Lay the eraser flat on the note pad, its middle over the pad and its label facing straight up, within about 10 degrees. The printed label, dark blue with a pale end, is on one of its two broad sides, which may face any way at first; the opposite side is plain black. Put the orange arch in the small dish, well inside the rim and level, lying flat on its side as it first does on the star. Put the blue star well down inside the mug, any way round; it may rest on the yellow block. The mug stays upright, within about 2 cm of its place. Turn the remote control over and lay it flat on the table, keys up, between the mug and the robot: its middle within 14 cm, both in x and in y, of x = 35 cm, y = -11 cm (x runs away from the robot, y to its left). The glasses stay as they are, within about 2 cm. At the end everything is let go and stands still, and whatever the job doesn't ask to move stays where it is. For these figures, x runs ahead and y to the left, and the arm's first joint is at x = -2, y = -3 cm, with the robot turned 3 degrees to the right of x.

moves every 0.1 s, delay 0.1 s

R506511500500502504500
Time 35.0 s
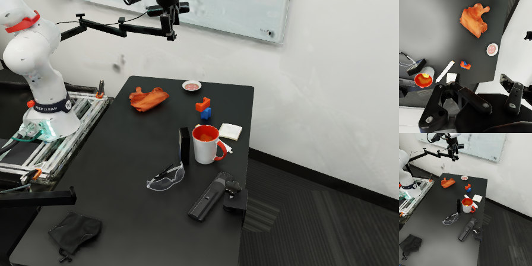C539 R479617529509598520516479597088e356539514

R511523501501504507500
R518532501501504509500
R518530500501505509500
R516526501501505509500
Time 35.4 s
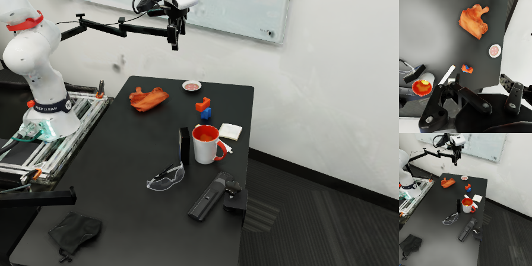C539 R484628529500598521523480595088e366538513

R515527501501504510500
R516529501500505510500
R516528500500505509500
R516527501500504509500
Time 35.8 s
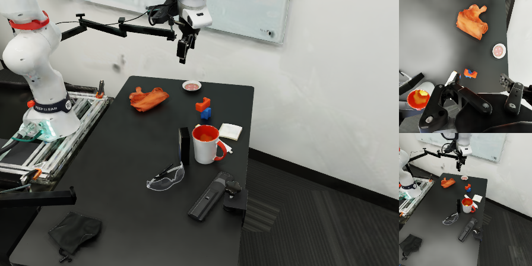C539 R491642530486597522534483593088e385541512

R515527500501505510500
R516527500501505510500
R517528500501504509500
R516527501501505509500
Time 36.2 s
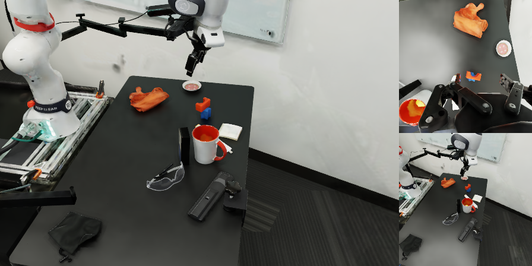C539 R497654530475593525542487590088e402547510

R516527501501505509500
R516528501501505510500
R515527502501505510500
R514525502501504509500
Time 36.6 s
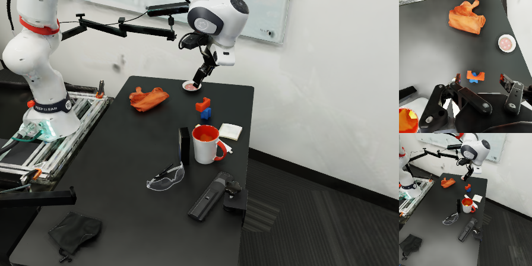C539 R503667531464589528551493586088e416556509

R509515501501502505500
R504511501501502504500
R500510502500503504500
R500515502500502505500
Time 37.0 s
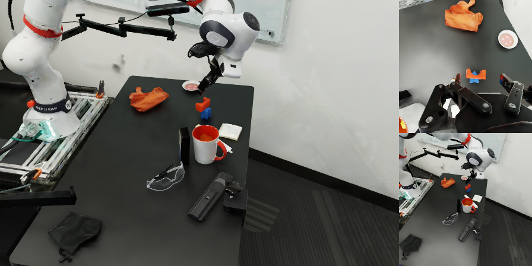C539 R505673531459586530554496584088e424562508

R502513502500502504500
R502507502500502503500
R501505501501501502500
R500506501501501502500
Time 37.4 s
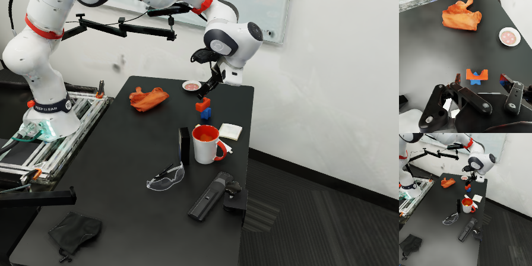C539 R505678532456584532556498583088e428567508

R501507501500501502500
R501506501500501503500
R501504501
R501502500
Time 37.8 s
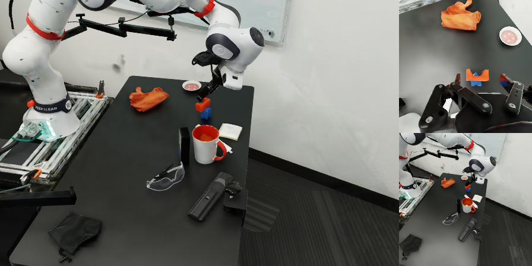C539 R505681533453582533557500582088e430569508

hold
hold
hold
hold
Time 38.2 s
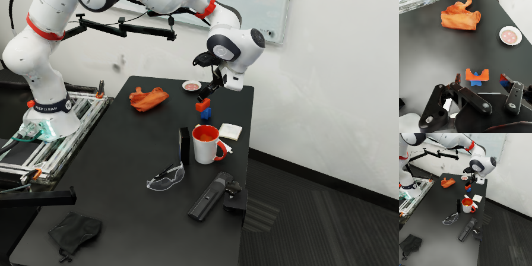C539 R505681533453582533557500582088e431570508

hold
R498508502
R496514503500501500500
R496518503
R498514502
R499509502
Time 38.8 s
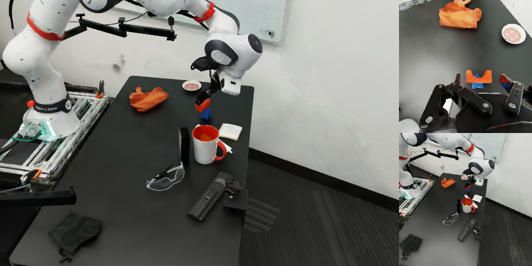C539 R503686534453582533558500582088e431570508

R499508502500501500500
R499508502
R500508501
R500507501
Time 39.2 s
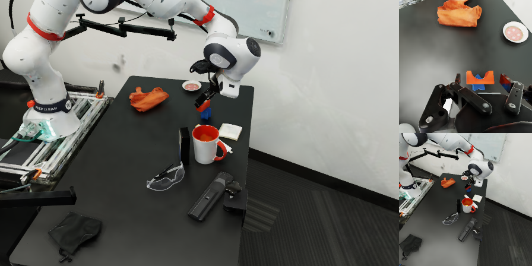C539 R503689534453582533559501581088e432571508

R499507501
R500504501
R501502501
hold
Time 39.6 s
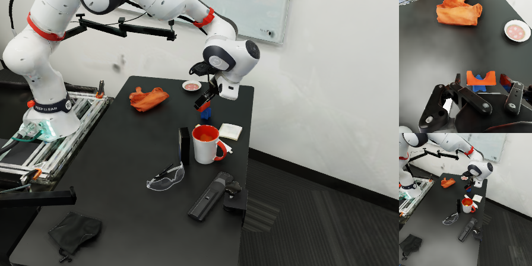C539 R502691534453582533559501581088e432572508

hold
hold
R501501500500500499460
R500500500500500500460
R499500500500500500460
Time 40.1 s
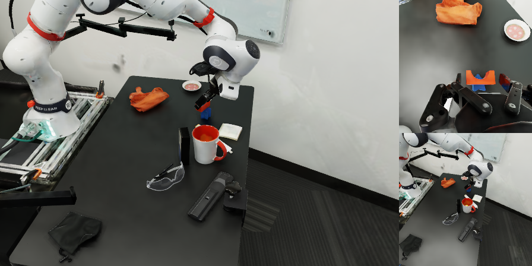C539 R503691534454582533559500581074e432572508

R499499500500500500460
R500499500500500500460
R500500500500500500460
R500500500500500500460
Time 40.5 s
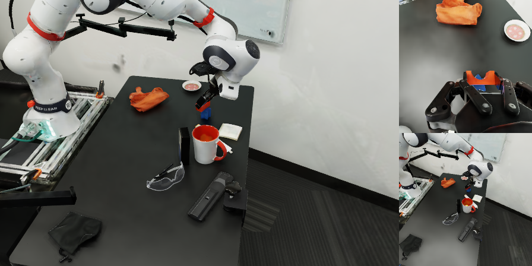C539 R503691535453582533559500581061e432571509

R499489506500502500460
R498478511
R494480523500504500490
R491491532500505500490
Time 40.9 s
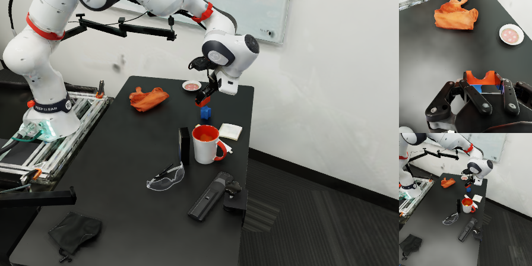C539 R502684539455582535562500579061e429568510

R491502536500505500490
R495501521500504500490
R496496520500504500490
R494496525500505500490
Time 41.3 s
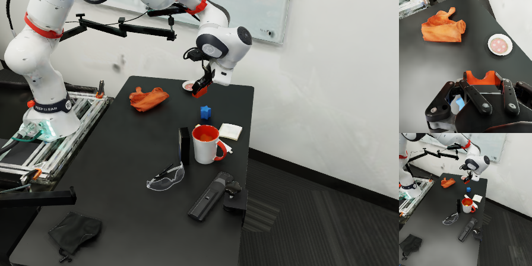C539 R499684550457582538567500575061e426565513

R492497536500505499490
R495498523499503499490
R495498519500504500490
R495497525501505501490
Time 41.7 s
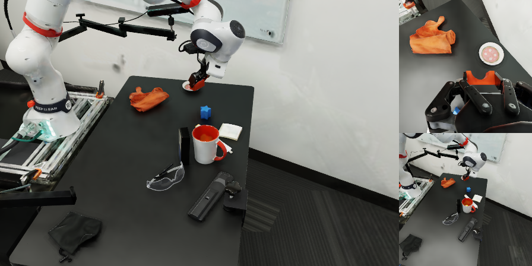C539 R497683562459582541571500570061e424562517

R492497537500505500490
R495498523499503499490
R495501520500504499490
R495503524501506500490
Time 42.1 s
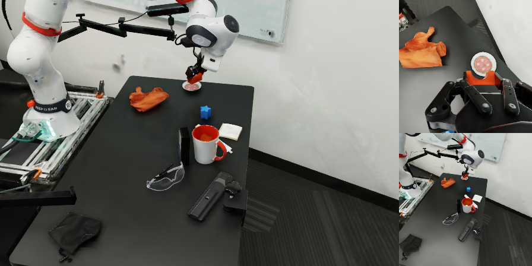C539 R494682573462582543575500566061e422561520

R492505533500505500490
R495503523499503500490
R498507511500503500490
R500512506
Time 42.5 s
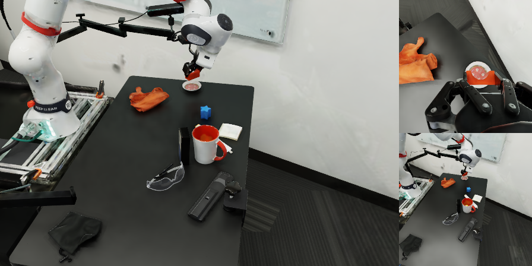C539 R492684583464582545578500562061e422561522

R498516509500502500490
R499512510
R500507506500502500490
R500505504
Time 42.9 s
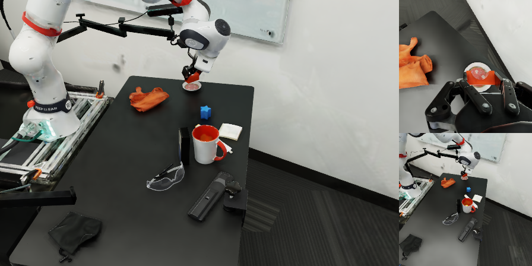C539 R491689586466582546580500560061e424563523

R500507504
R500507505
R500506505500501499490
R500505505
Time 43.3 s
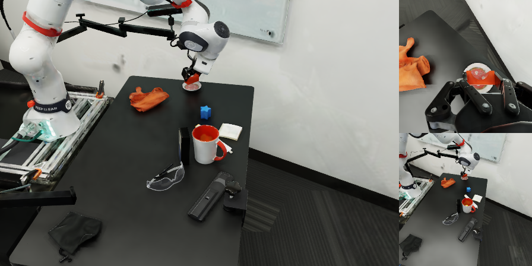C539 R490692587466582546581500559061e424564524

R500503503
R501501502
hold
hold
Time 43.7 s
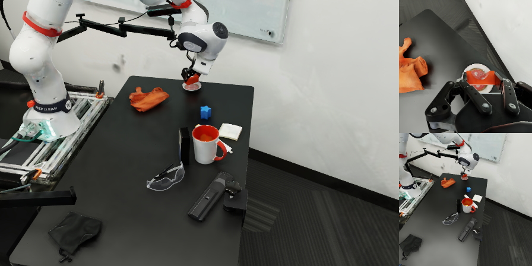C539 R491693588467582546581500558060e425564524

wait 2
R500505500
R500508500
R500509501
R501507501
R501506501
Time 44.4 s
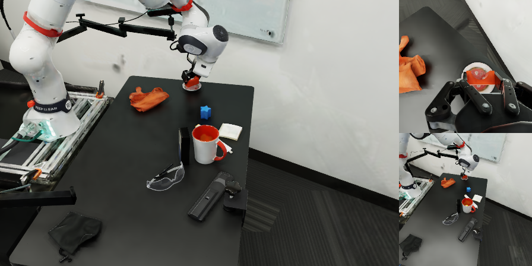C539 R490696588467582546581500558060e426566524

R501508501
R500508501
R500505501
hold
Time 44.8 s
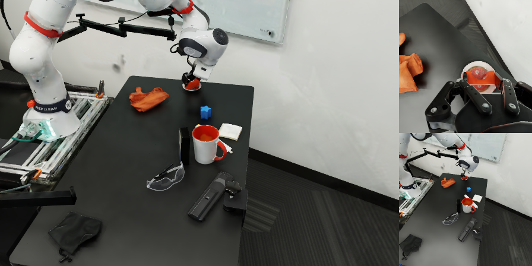C539 R490699588467582546581500558060e427567525

hold
hold
hold
R500500500500500500514
R500500500500501500512
